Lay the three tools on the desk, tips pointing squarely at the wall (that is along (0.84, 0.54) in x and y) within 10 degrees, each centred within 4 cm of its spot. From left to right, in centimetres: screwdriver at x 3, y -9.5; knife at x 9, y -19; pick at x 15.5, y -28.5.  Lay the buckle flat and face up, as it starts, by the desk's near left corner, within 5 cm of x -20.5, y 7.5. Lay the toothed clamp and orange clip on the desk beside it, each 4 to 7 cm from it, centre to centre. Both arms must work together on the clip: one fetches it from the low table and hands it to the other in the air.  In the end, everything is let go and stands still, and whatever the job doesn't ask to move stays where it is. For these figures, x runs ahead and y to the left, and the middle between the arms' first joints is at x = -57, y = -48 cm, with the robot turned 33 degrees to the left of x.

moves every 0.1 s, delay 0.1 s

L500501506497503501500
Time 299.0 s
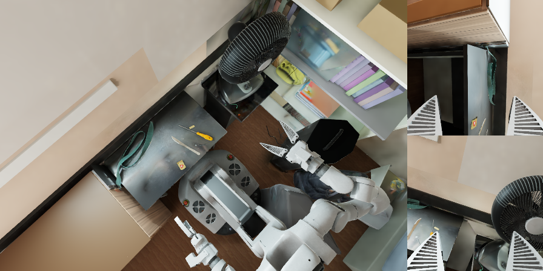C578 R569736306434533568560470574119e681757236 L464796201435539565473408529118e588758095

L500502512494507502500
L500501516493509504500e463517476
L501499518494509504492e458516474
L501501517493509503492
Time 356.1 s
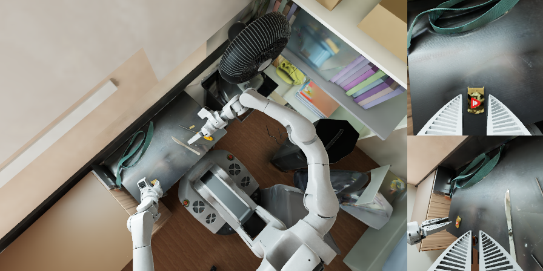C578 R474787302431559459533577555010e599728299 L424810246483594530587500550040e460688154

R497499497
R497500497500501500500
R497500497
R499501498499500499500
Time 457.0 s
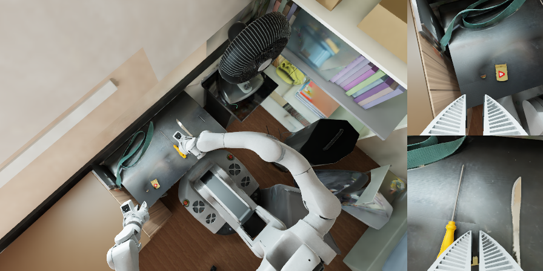C578 R461821308471593523562499579010e565720285 L414788220485595527589501545027e468672138

hold
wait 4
R504499496500498500500
R508499492500496501500
R511498490500494501500
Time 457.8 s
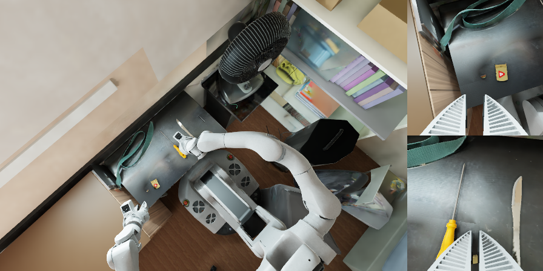C578 R462821306470593523559499580010e567719287 L414788220485595527589501545027e468672138

R510498493500495500500
R509498494
R509498492
R508498493
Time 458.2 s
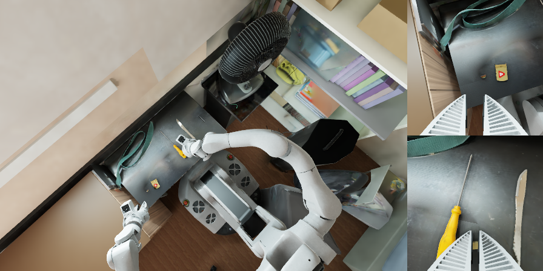C578 R466821302469593521555499583010e571717290 L414788220485595527589501545027e468672138

R508498493500499500500
R509499492
R508499493
R508498493500499501500e507488503
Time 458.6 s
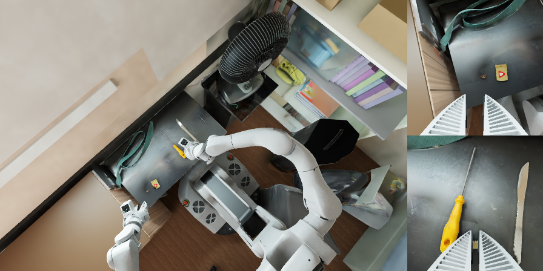C578 R469821299469593521554499584010e574715291 L414788220485595527589501545027e468672138

R508499493e506487503
R508498492
R506498493
R506499495
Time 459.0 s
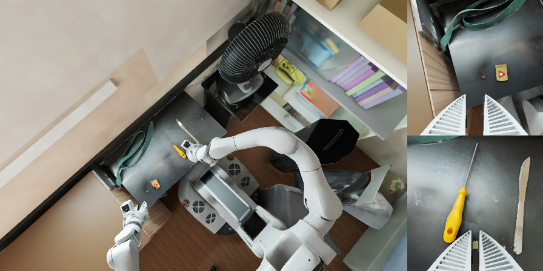C578 R472821295468593520553500585010e577712292 L414788220485595527589501545027e468672138

R505499496500500500500
R505499496
R504499497e501491500
R504499497500500500500e500490499
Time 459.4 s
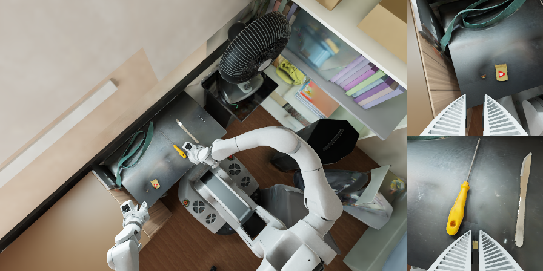C578 R474821294468593520553500585010e578711293 L414788220485595527589501545027e468672138

R504498496
R502499496
R502499498
R503499498501499500500
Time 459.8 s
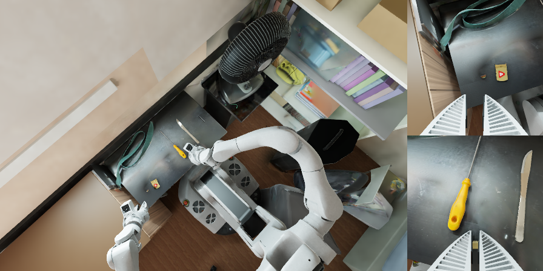C578 R475821292468593520553500585010e578709293 L414788220485595527589501545027e468672138

R503499498
R503499499
R503499499
R503499499
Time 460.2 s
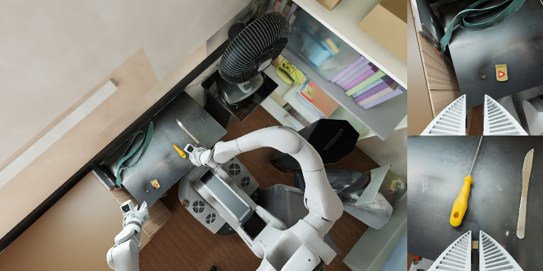C578 R477821291468593520552500586010e579708293 L414788220485595527589501545027e468672138

R503499499
R503499499e501492499
R503499498e501491499
R503498498
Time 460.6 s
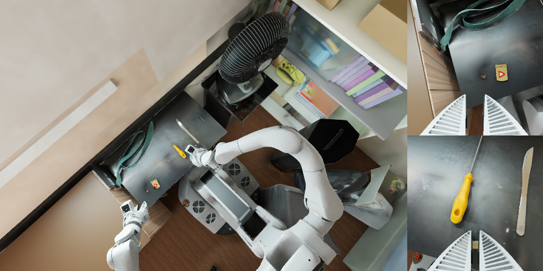C578 R478821290468593520552499586010e579707293 L414788220485595527589501545027e468672138

R501499499
hold
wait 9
R500497500
R499494500
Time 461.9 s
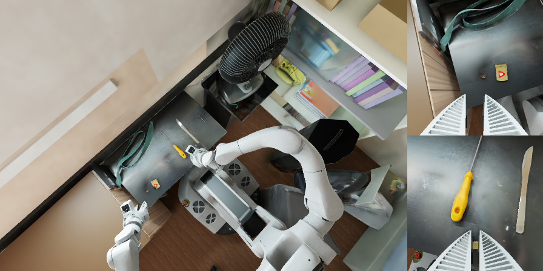C578 R478820290468593520552499585010e580706293 L414788220485595527589501545027e468672138

R501496499
R503498497
R504499496
R504499497
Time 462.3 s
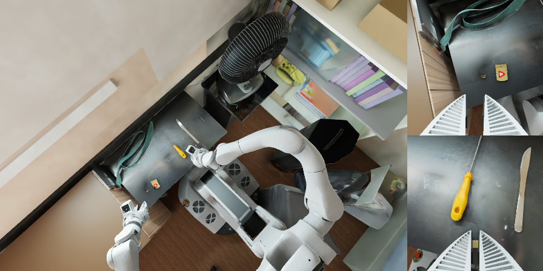C578 R479819289468593520552499585010e580705293 L414788220485595527589501545027e468672138

R504500498
R504501499
R502502499
R501503500
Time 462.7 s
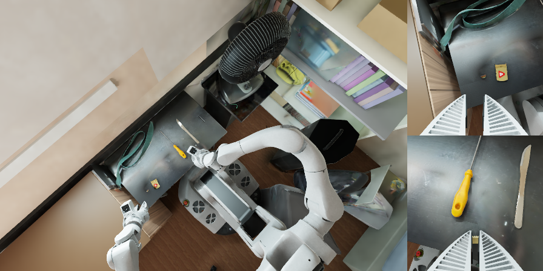C578 R480820288468593520552499585010e581705294 L414788220485595527589501545027e468672138

R500504500
R501504500e498497499
R501504500e498497499
R500502499
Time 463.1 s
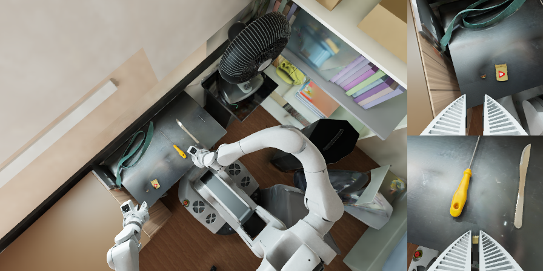C578 R480820289468592521552499585010e581705293 L414788220485595527589501545027e468672138

R500502498
R500502498
R501502498
R501502498
R501502498
R501502498
R501502498
R501502498
R501502498
R501502498
R501502499
R501502498
R501502498
R497502494499498500500
R493502490
R491502487500497499500
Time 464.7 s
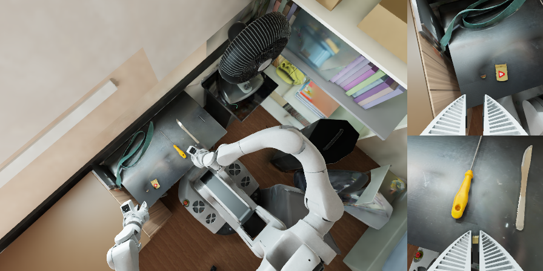C578 R478820288467592520551500586011e579705293 L414788220485595527589501545027e468672138

R490502486500496499500
R491502486499496499500
R490502485499497500500
R490502485499497500500
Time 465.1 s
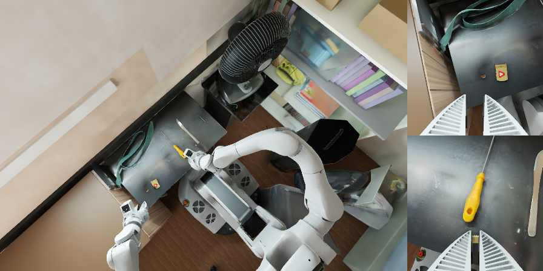C578 R474821284467592519548499588011e575705291 L414788220485595527589501545027e468672138

R491502485500497499500
R495502489
R496502490499498499500
R495502490499498500500
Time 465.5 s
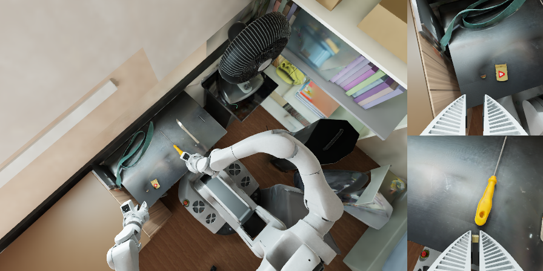C578 R471821281467592518546499589011e572706289 L414788220485595527589501545027e468672138

R494502488499497500500
R494502488
R494502489
R495502490500498499500
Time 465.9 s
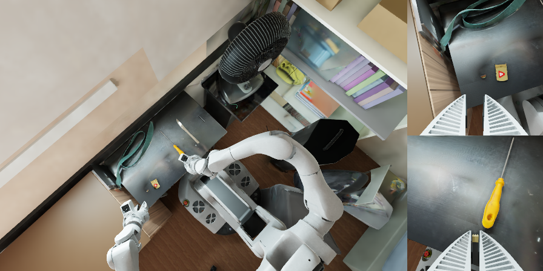C578 R468821279466592517544500590011e570706288 L414788220485595527589501545027e468672138

R498502491
R498502492499498499500
R498502492
R498502491
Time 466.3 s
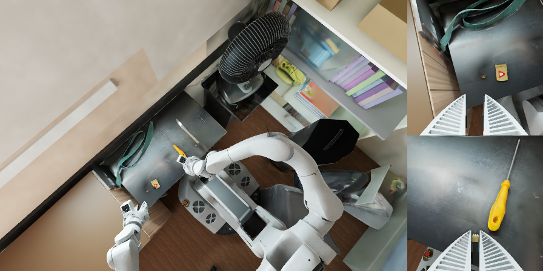C578 R466821277466592517543499590011e568707287 L414788220485595527589501545027e468672138

R498502491499498500500
R498502492
R498502492
R498502492
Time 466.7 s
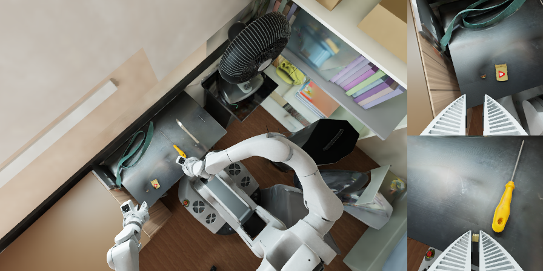C578 R465821276465592516542500591011e567707286 L414788220485595527589501545027e468672138

R498502492500498499500
R498502493
R498502493
R499501492
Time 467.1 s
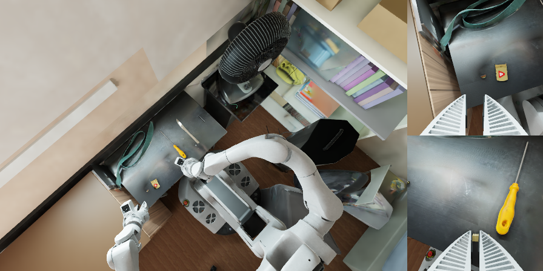C578 R463821275465592517541499591011e566708285 L414788220485595527589501545027e468672138

R499501492499498499500
R498502493e498506500
R499501494e499506500
R501502497
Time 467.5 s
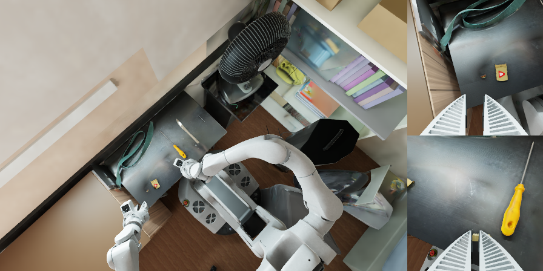C578 R462821272465593515540500592011e565708285 L414788220485595527589501545027e468672138

R502501498
R502501498
R502501499
R502501499
R501501498
R501501498
R501501499
R501501499
R501501498
R501501498
R501501498
R501501498
R501498498
R502495498
R501496505500501500500
R500497512500503500500
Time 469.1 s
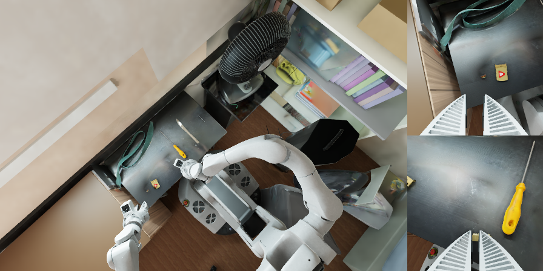C578 R463821273466593515540500592011e566709285 L414788220485595527589501545027e468672138

R499497514500504500500
R500500508
R500503503
R501503501
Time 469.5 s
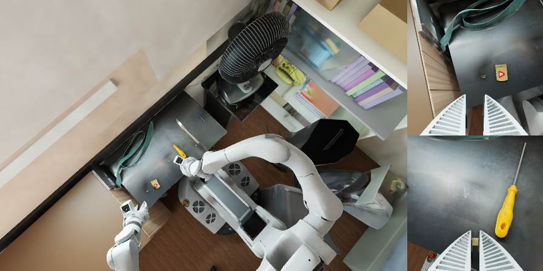C578 R463820276466593516543500590011e566709286 L414788220485595527589501545027e468672138

R500503501
R500503501
R501504501
R497503496501498500500
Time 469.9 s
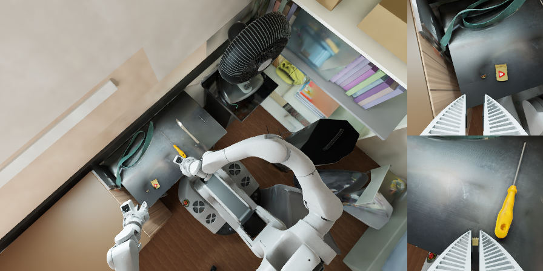C578 R462820276466593516544500590011e565709285 L414788220485595527589501545027e468672138

R493503492501496500500
R490503489500495500500
R490503486500495500500
R493503487500496499500
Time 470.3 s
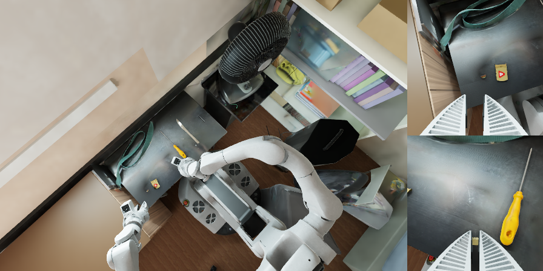C578 R458820274464592516540499592011e563710283 L414788220485595527589501545027e468672138

R493503487500495499500
R492503486499494500500
R491503485499494500500
R491503486500495500500
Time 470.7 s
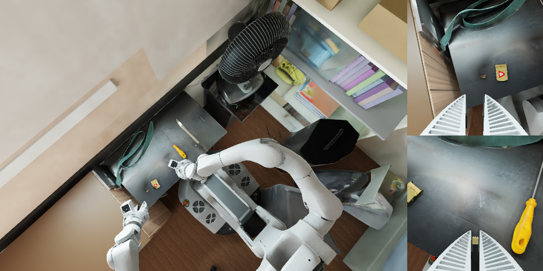C578 R454820271463592514534500594011e560711281 L414788220485595527589501545027e468672138

R494503487500496499500
R494503487500496499500
R492503486500495500500
R490503485499494500500
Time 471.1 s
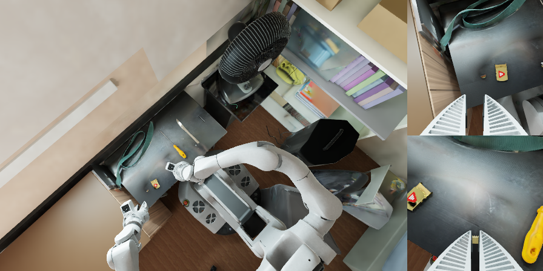C578 R450820267462592513530499596011e557712278 L414788220485595527589501545027e468672138

R490503485499494499500
R494503488500496499500
R495503488500496500500
R494502487500496500500
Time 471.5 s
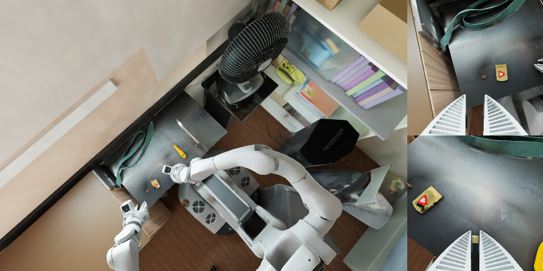C578 R447820265462592511526499597011e555713276 L414788220485595527589501545027e468672138

R500500500500500500500
R500500500500500500500
hold
hold
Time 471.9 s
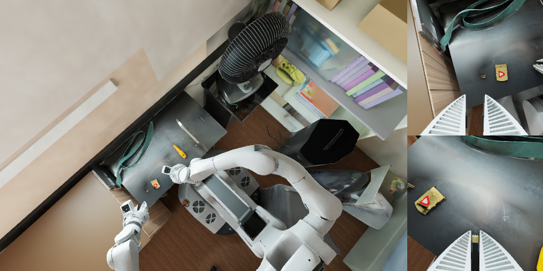C578 R446820264461592510525500597011e555713275 L414788220485595527589501545027e468672138

hold
hold
hold
hold
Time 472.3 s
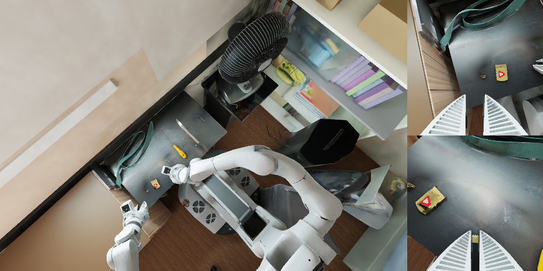C578 R446820264461592510524500597011e554714275 L414788220485595527589501545027e468672138

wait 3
R500501500
hold
R496501495
R492501491500499500500
R492501489
R493501489500498500500
R494501489
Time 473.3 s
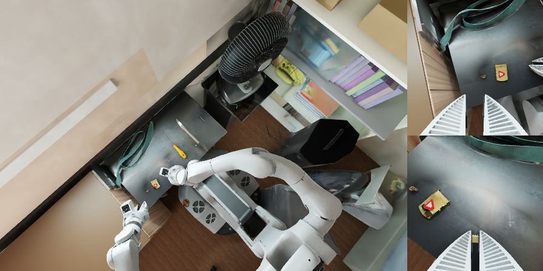C578 R443820262461591511523499597011e552715272 L414788220485595527589501545027e468672138

R494501489
R494501490499499500500
R495501491
R496501491499498499500
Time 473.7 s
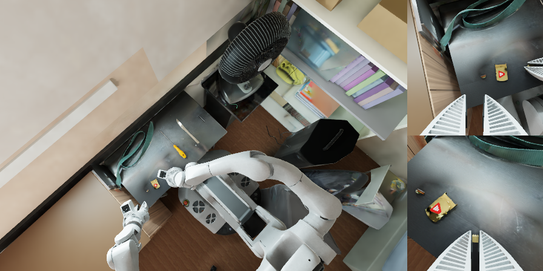C578 R440820259460591510522499597011e550716269 L414788220485595527589501545027e468672138

R496501492
R496501492
R497501493
R497501493
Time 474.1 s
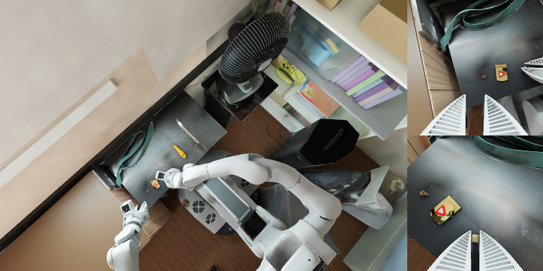C578 R438821257461591509521499598011e548718267 L414788220485595527589501545027e468672138

R498501494
R498501493e499508499
R498501493e499508499
R499502498500499500500
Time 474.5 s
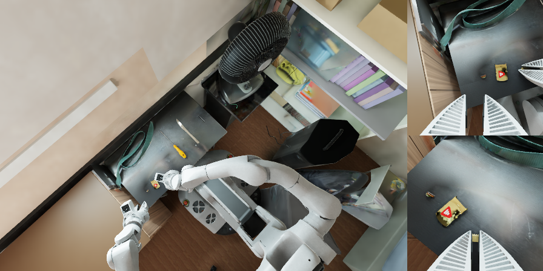C578 R437821255461592508520500598011e547719265 L414788220485595527589501545027e468672138

R498501499
R498501496
R498501496
R498501495
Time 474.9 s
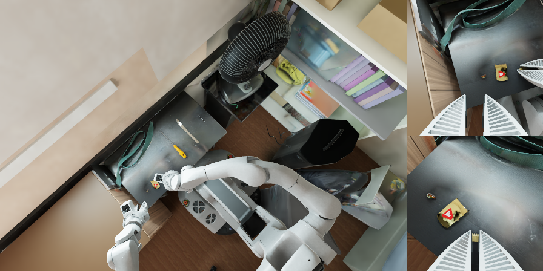C578 R436821255460591509520499598011e546720264 L414788220485595527589501545027e468672138

R497501495
R498501495
R499501496e499508498
R500501497e500507500
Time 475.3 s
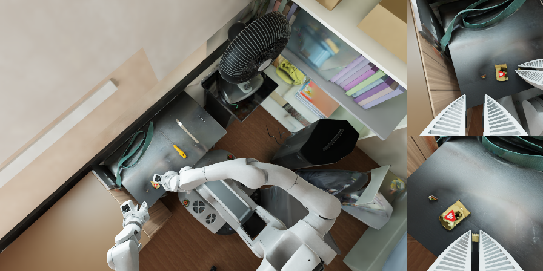C578 R435820253460591508519499598011e546721263 L414788220485595527589501545027e468672138

R502502501
R501501502
R501501502
R501501502
R501501501
R501501501
R501501501
R502501501
R502501501
R501501501
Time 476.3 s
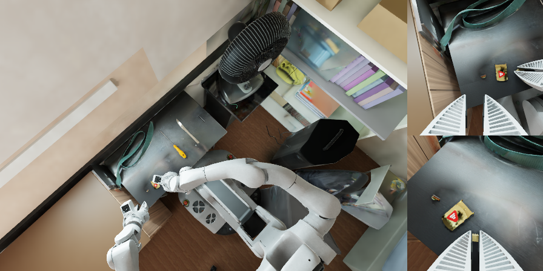C578 R435821253460591508519500598011e546723262 L414788220485595527589501545027e468672138

R501501501
R502501501
R502501501
hold
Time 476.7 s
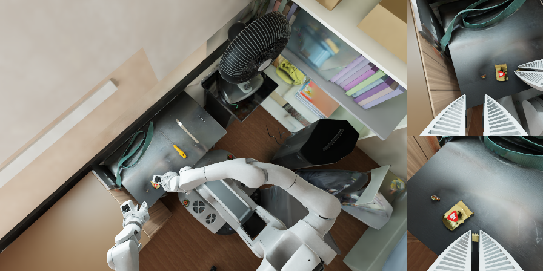C578 R435821253460591508519500598011e546722262 L414788220485595527589501545027e468672138

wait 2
R501495501
R501489501
R501490501
R502488500500500501540
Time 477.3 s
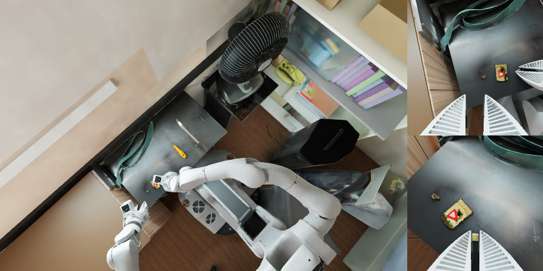C578 R436819253461592508519499598011e546721263 L414788220485595527589501545027e468672138

R505486499500500501540
R505483500500500501522
R505482501500501501505
R505482501
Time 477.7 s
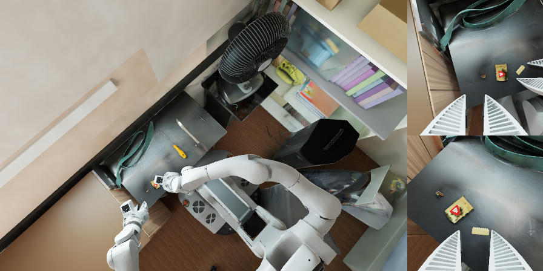C578 R439815252461592508518499598049e548718267 L414788220485595527589501545027e468672138

R505483501e507493510
R505483500e507493510
R503490502
R502488501500501501521
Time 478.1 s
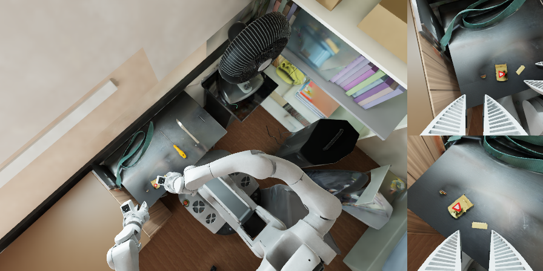C578 R442811252461592508518499598050e551714271 L414788220485595527589501545027e468672138

R504485500500501501521
R505483500500500501511
R505483500
R505482500
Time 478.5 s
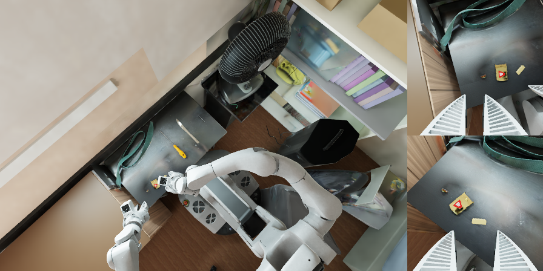C578 R445807251461592508518499598069e553711273 L414788220485595527589501545027e468672138

R505482500
R505483500
R502487500
R503487500
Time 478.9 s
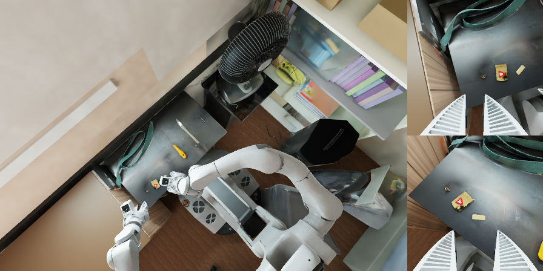C578 R448802251461592508518499598069e555707275 L414788220485595527589501545027e468672138

R505485500e506483504
R505483500e507481504
R505483501
R506484501
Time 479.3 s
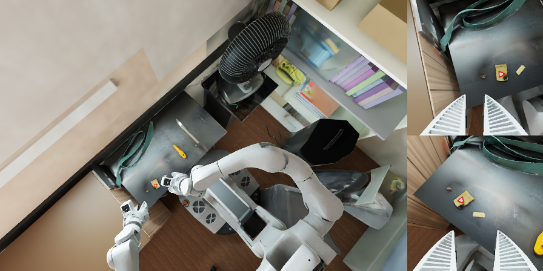C578 R451798250461592508518499598069e557703277 L414788220485595527589501545027e468672138

R506484501
R506482500
R503487500
R499492501
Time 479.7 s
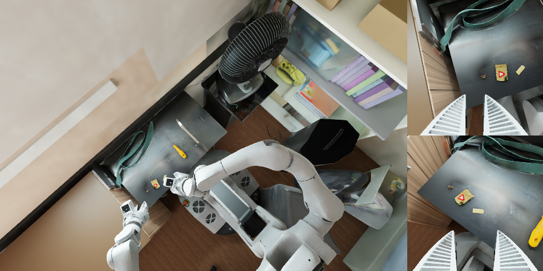C578 R454794250461592508518499598069e559699278 L414788220485595527589501545027e468672138

R497495501e501493498
R497495500e501493498
R497496501
R498497501
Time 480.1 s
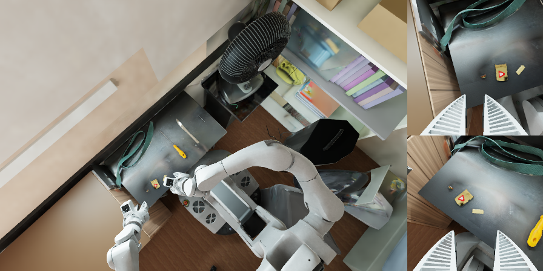C578 R454793250461592508518499598069e560698278 L414788220485595527589501545027e468672138

R499497501
R499498500
hold
hold
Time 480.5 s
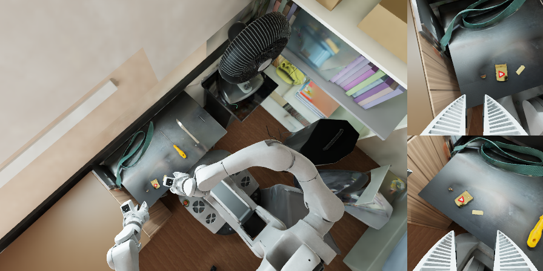C578 R454792250460591508519499598069e560698278 L414788220485595527589501545027e468672138

hold
hold
hold
hold
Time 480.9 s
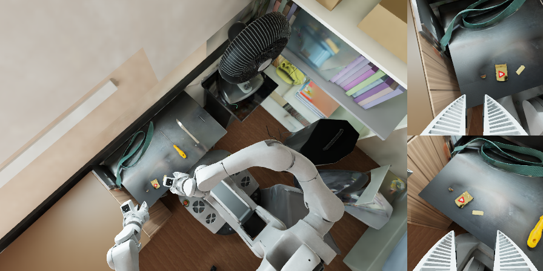C578 R454792250460591508519499598069e560698278 L414788220485595527589501545027e468672138

hold
hold
hold
hold
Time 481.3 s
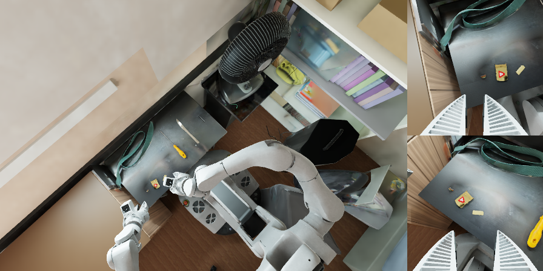C578 R454792250460591508519499598069e560698278 L414788220485595527589501545027e468672138

hold
hold
hold
hold
